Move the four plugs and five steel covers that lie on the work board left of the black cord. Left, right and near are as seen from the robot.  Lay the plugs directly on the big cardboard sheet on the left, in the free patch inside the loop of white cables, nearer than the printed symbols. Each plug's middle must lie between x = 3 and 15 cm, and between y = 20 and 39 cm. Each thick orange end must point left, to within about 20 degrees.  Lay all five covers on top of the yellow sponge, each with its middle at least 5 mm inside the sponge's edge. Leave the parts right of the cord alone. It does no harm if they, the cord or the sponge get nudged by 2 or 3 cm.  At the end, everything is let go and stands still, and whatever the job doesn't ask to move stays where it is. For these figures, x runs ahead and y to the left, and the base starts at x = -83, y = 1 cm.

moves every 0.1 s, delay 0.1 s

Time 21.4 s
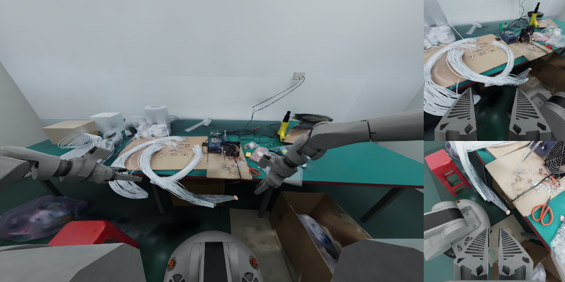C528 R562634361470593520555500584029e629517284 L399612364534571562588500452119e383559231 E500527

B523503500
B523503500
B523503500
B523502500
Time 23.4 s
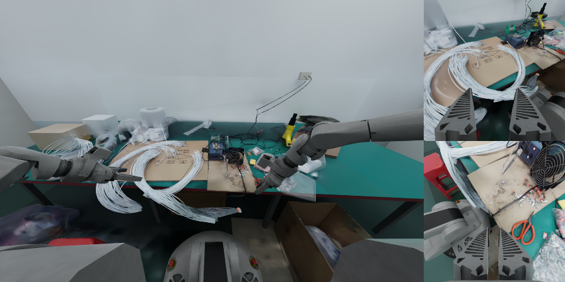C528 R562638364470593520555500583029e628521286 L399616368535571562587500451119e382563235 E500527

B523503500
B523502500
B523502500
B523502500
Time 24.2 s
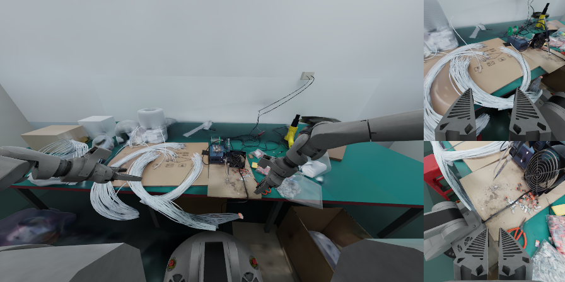C529 R561635357470593520556500583029e627517279 L398612363535571562587500451119e380559230 E500527

B523503500
B523503500
B523503500
B523502500
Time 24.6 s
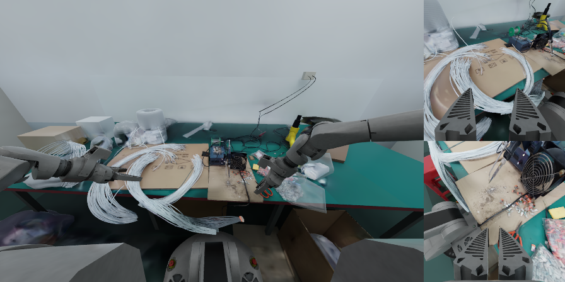C528 R565636362470593520555500583029e631518285 L402613367534571562588500452119e385560233 E500527

B523502500
B523502500
B523503500
B522503500
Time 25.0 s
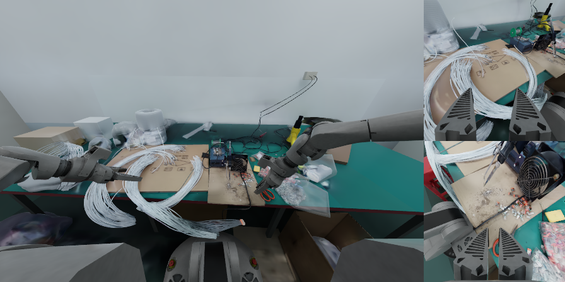C528 R562635363470593520555500583029e628517285 L399612368535571562587500452119e382559234 E500527

B522503500
B522503500
B523503500
B518502499
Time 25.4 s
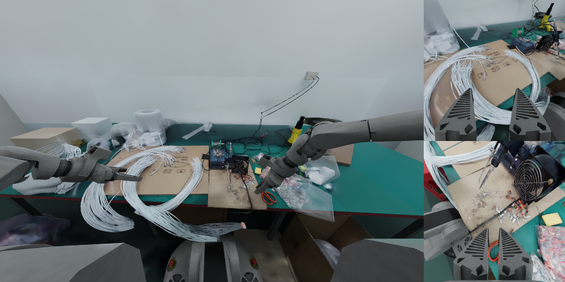C527 R561631364470593520557500582029e626514285 L399609371535571561587500450119e379556238 E500527

B513502499
B508502500
B505502500
hold
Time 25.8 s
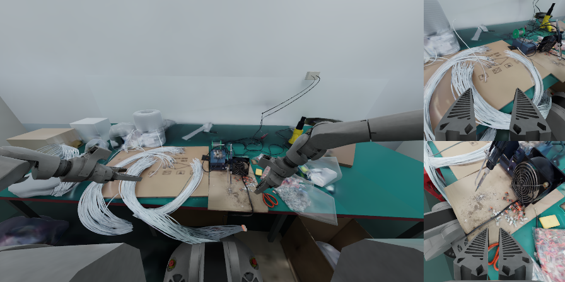C528 R562632358470593520555500584029e628514281 L399609362534571562588500452119e382557228 E500527

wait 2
R493500504500504500500
R487499508500508500500
R479501509500513501484
R472502510501516501484
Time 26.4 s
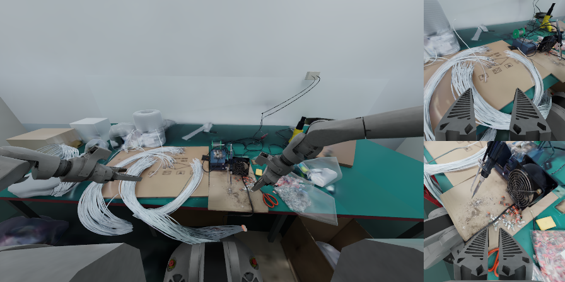C528 R557630363471592525565499576021e627514285 L399609362534571562588500452119e382557228 E500527

R480504504500510500493
R481506504500509501500
R479505508501511502500
R478506507501510502500
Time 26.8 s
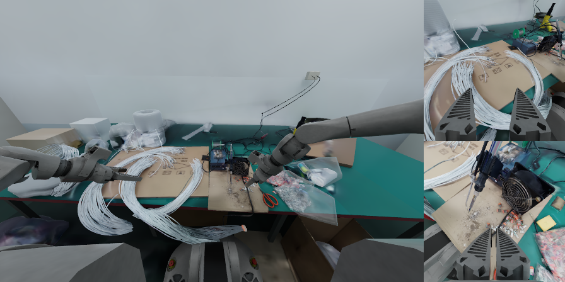C528 R549631367475591532577499564012e624515290 L399609362534571562588500452119e382557228 E500527

R484505502500506501500
R489508501500504501500
R491510501500503501500
R492511500500503501500
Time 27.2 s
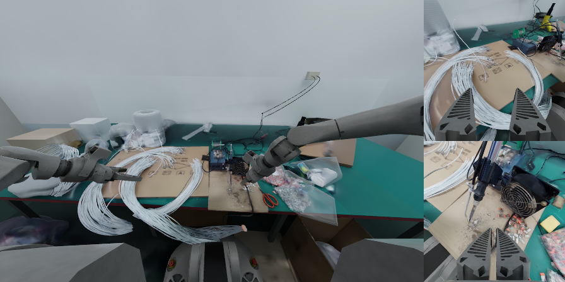C528 R544633368476591534582500558012e622516294 L399609362534571562588500452119e382557228 E500527

R493509500500503501500
R494507500
R495506500500502500500
R497504501
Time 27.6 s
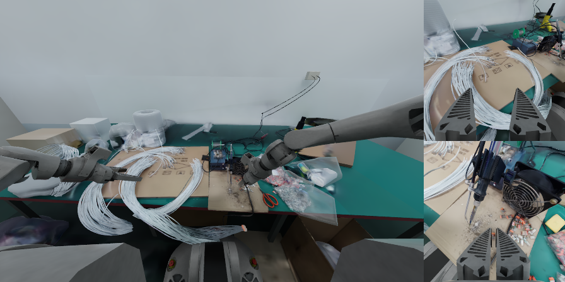C528 R542635369477591536584500555012e621517296 L399609362534571562588500452119e382557228 E500527

R498504499
R499505499
R499505499
R499504499
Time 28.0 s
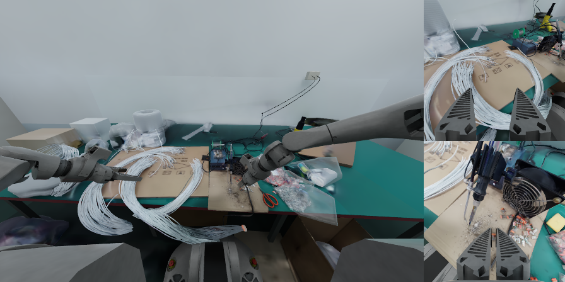C528 R542637369477591536584500554012e620518296 L399609362534571562588500452119e382557228 E500527

R500503500
R500503500
R500502500
R500502501
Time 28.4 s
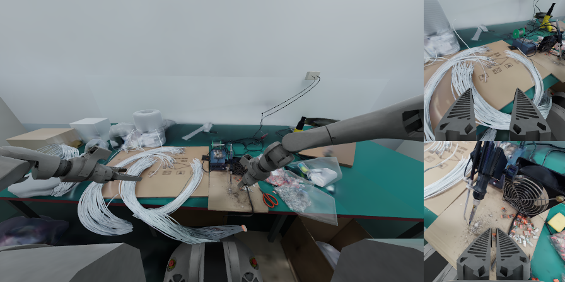C528 R541637369477591535584500554012e620518297 L399609362534571562588500452119e382557228 E500527

hold
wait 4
R500501500
R500503499500499501500
R500504499
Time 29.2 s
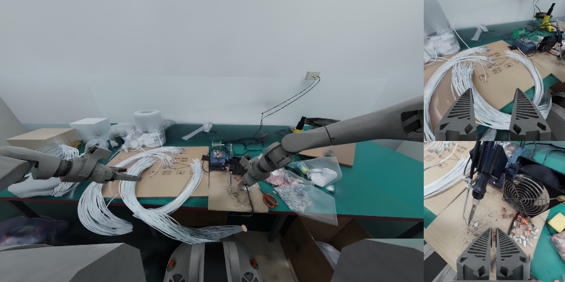C528 R541638369477590536583500555012e620519297 L399609362534571562588500452119e382557228 E500527

R500504498
R501504498
R501503498
R501503498
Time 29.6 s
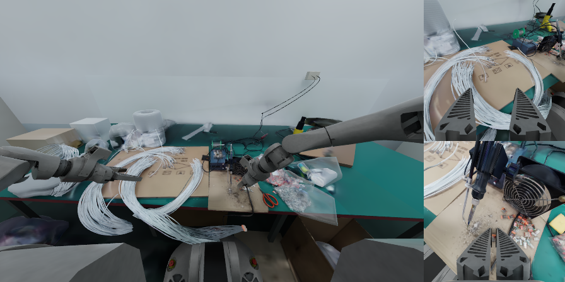C528 R541639369476590536583500555012e620519297 L399609362534571562588500452119e382557228 E500527

R500503497
R500502497
R501502498
R501502498
R500501498
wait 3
R500499500
R500498500
R500497500
R500496500
R500496500
R499498499
